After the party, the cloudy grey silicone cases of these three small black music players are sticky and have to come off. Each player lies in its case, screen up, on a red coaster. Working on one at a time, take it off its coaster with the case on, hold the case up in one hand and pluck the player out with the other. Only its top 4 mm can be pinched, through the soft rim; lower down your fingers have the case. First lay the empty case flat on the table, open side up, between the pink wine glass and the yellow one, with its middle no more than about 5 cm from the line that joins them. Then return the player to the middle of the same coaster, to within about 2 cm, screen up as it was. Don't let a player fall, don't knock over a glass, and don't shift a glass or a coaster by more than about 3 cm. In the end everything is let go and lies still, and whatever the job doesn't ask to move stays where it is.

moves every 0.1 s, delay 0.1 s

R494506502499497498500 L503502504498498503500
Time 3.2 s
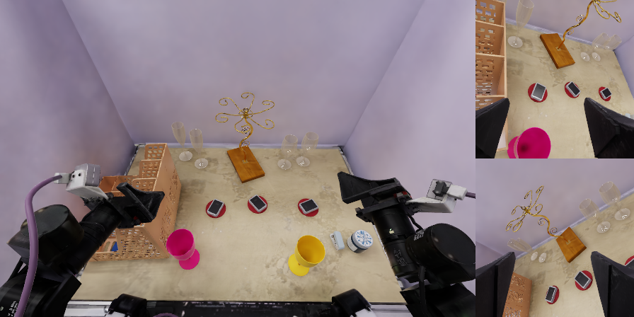C548 R570600323504495600575566501087 L444611320524520595589457487087

R487512504498494497500 L506503509495497506500
R471527510496487493500 L513508520488491512500
R456538514495480489500 L513509531483484518500
R442548519495474485500 L513514539478476523500
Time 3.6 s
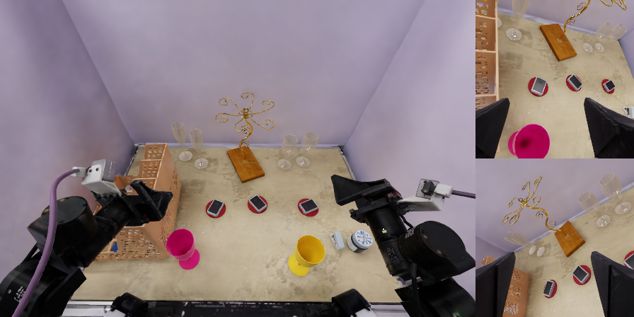C548 R564608325495501600578563503087 L452614324524532592593464488087

R434550522496471483500 L508523543473468525500
R429551523497469481500 L500528539472464524500
R427548523499467481500 L497529531473465521500
R428545522502467482500 L491523516480472516500
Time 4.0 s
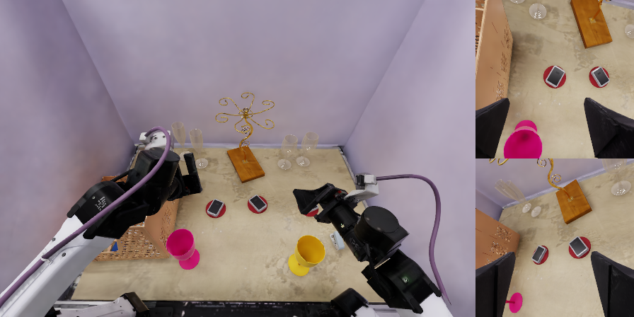C548 R545630332468519593585549519087 L463624340493561579598489517087

R428542521504467483500 L485511503486477511500
R428541521507466484500 L481500493494485507500
R427539521509465484500 L482493491498489504500
R429539523510465485500 L484493492500493504500
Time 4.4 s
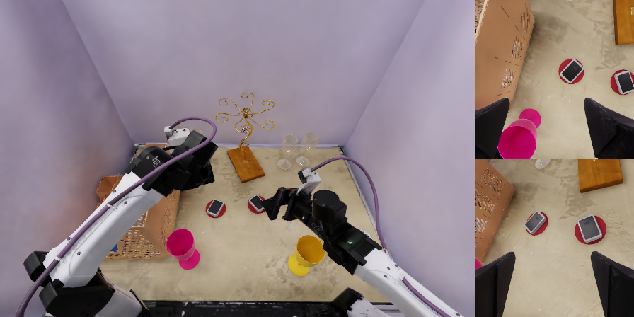C548 R525652339447536577584535542087 L463628342476569568594500533087

R428536523512464486500 L487492495501495503500
R427531525514464487500 L489492498502496503500
R424523529517464489500 L490493498502497503500
R424521530519465491500 L492493499502497503500
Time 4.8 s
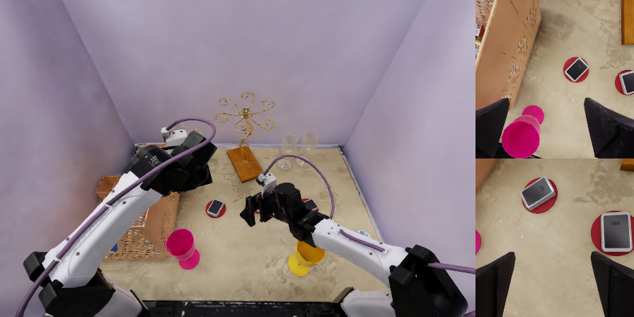C548 R506675345434551555572522566087 L461628341474569567594501535087

R426524529519466491500 L494495499502498502500
R436524526517471493500 L497497500
R444522523516475495500
R460510517513483498500
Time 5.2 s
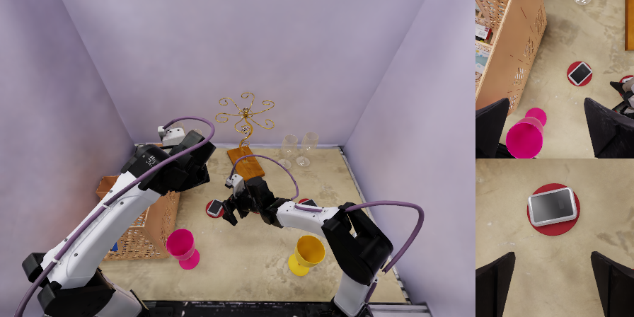C548 R489690352427556539552509585087 L459626341471567568593502537087

R471500513512488501500
R479488509510492504500
R483482508509494505500
R483480507508495505500
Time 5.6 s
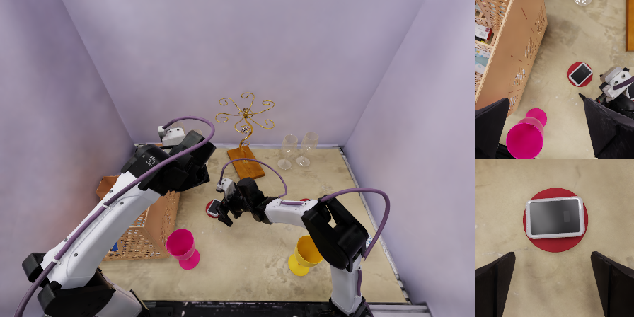C548 R486695354426557536546504589087 L459626341471567568593502537087

R485481507507496505500
R485482506506496505500
R486483505506496505500
R487485505505497504500
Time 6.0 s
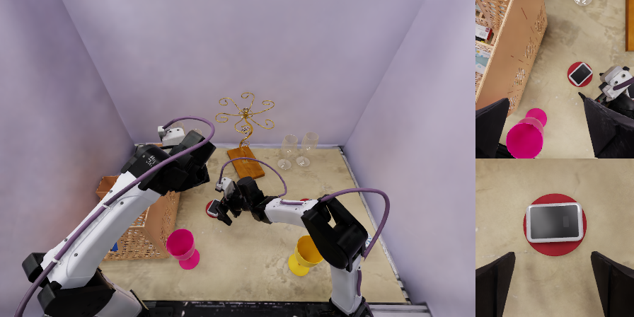C548 R484693355424554536545503590087 L459626341471567568593502537087

R491490502504498503500
R496496500
hold
R502503500
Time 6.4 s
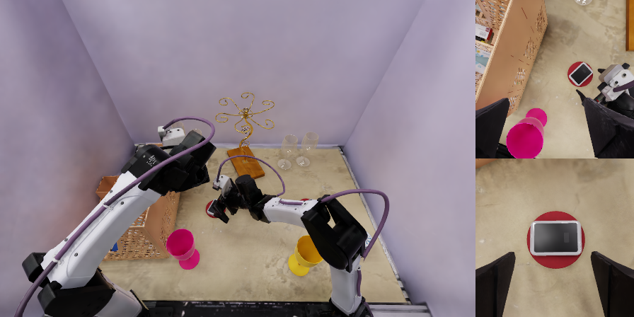C548 R481690356422550536542500591087 L459626341471568568593502537087

R503503499
R503503499
R503504499
R503503499
R503503499
R503503499
R503504499
R503503499
R501507500
R499510501
R495517504
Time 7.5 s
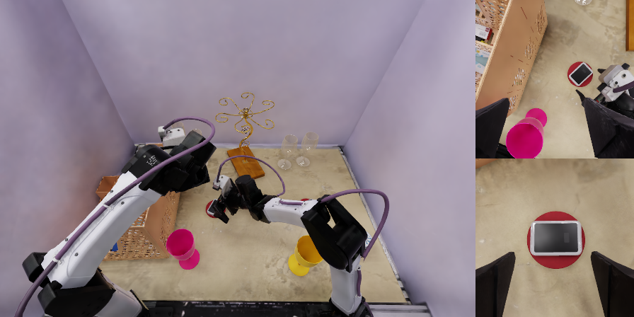C548 R481690356422551536542501591087 L459626341471567568593502537087

R492522506
R490522507500500500500
R488515509
R487503510503500502500
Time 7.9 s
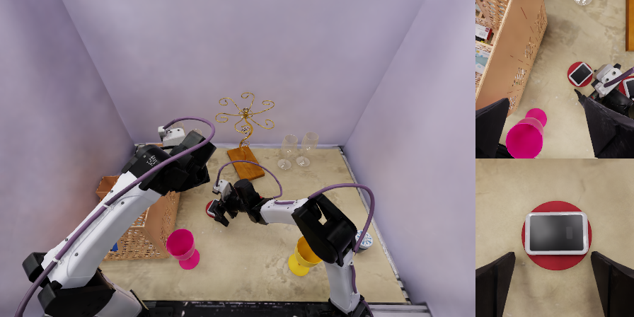C548 R481700356423554534542502591087 L459626341471567568593502537087

R487495510503500503500
R490496506
R492495505
R493495504
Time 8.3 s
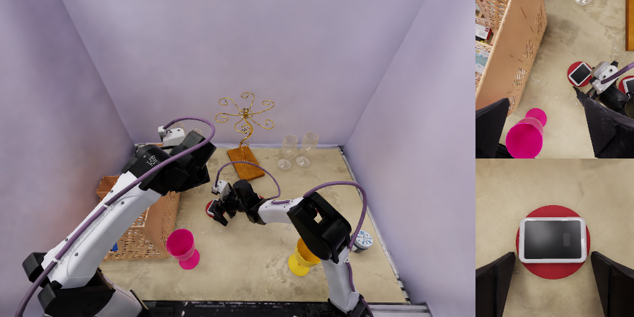C548 R480701357422552535542501591087 L459626341471568568593502537087

R493496503
R493496503
R494496503
R495496502
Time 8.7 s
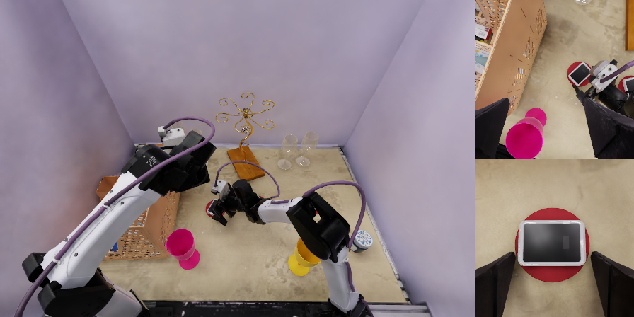C548 R478700358422552535542501591087 L459626341471568568593502537087

R498496501
R499497501
hold
hold
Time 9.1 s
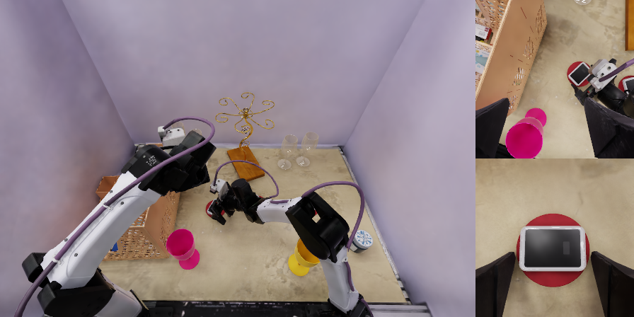C548 R478700358422551536542501591087 L459626341471568568593502537087

R501500500500500499472
R501500500500500499472
R501500500500500499480
R501500500500500499489
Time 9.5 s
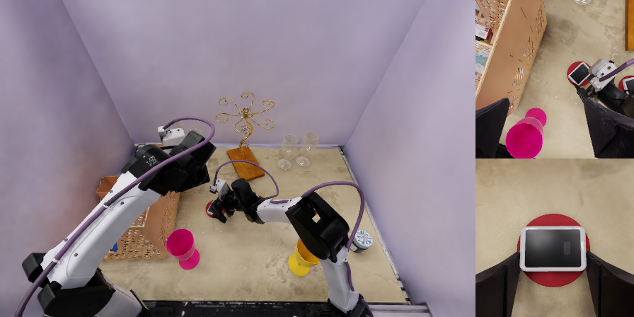C548 R477700358422551535542501591072 L459626341471568568593502537087

R501500500500500499489
R501500500500500500489
hold
hold
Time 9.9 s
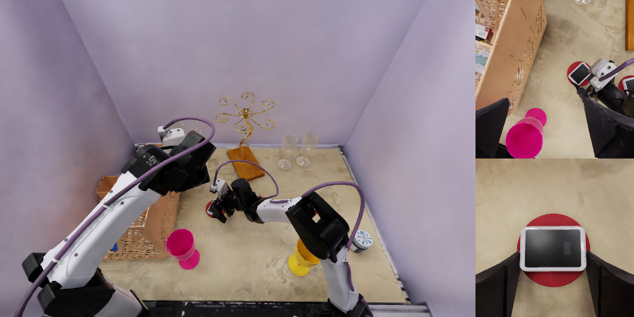C548 R477700358422551535542501591072 L459626341471568568593502537087

R502495498
R503491497
R509481489500503500490 L500503501498500499500
R515471480500506500490 L501507502496499498500
R525463463500513500490 L505523507488498495500
R530456452502519502490 L509538513481496492500
R532456445502527502490 L516559515471493488500
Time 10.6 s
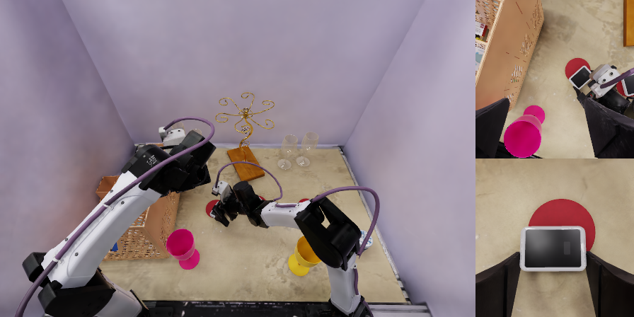C548 R484694349426554540549501587072 L461630342474573564593500537087

R533459443502534503490 L524573512464492485500
R530465451502539503490 L537575494462493482500
R531472457501542502490 L547570478462493480500
R528483473500537501490 L555561462466492480500
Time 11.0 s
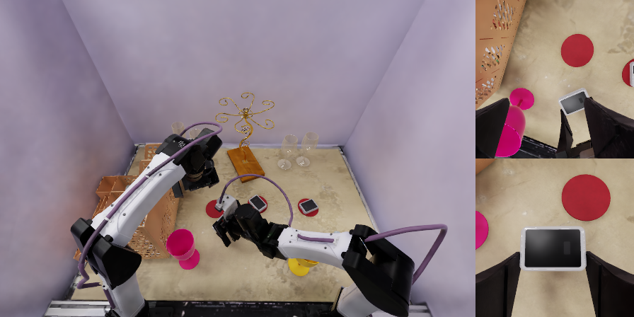C548 R487680328437551558568500573071 L469652346481592534590503543087

R529493485500533499490 L558557453467492481500
R528502498500525498490 L554554453471493485500
R524503504500518498490 L551549459476494487500
R517500506501512500490 L538537474485494491500
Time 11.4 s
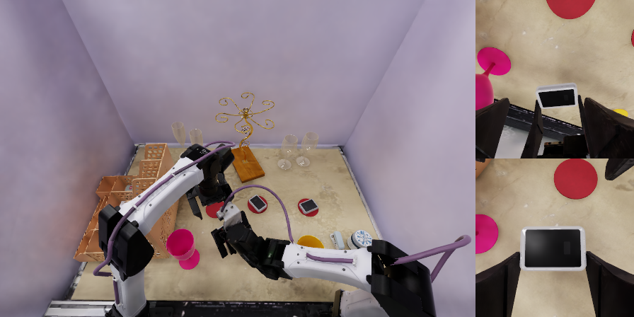C548 R492679322452553570582499557071 L483667333494600507588502547087

R512497506502508501490 L526527483491494494500
R509496505502506501490 L516517492495495497500
R508496504502504501490 L509512495496496499500
R507497503502503501490 L505508497496497500500
